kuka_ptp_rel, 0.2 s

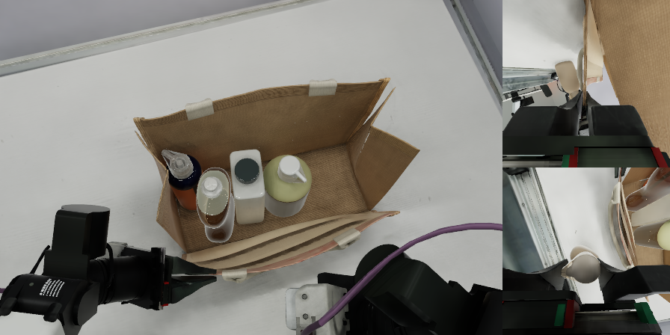R joints 44 60 50 -47 -20 -26, 148 -102 158, 13 60 -79, 97 -23 -2, 62. L joints -21 93 57 -32 42 -96, 263 52 130, 0 -73 -69, 92 -27 30, 5. Camera 163 4 818, 33 -8 -94, -25 -97 -1

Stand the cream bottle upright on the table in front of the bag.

R: PTP_REL {A1 -0.03, A2 0.05, A3 0.06, A4 -0.05, A5 0.13, A6 -0.11}
R: GRIP(21.1)
L: PTP_REL {A1 0.02, A2 0.07, A3 0.09, A4 -0.11, A5 0.04, A6 0.14}
L: GRIP(0.6)
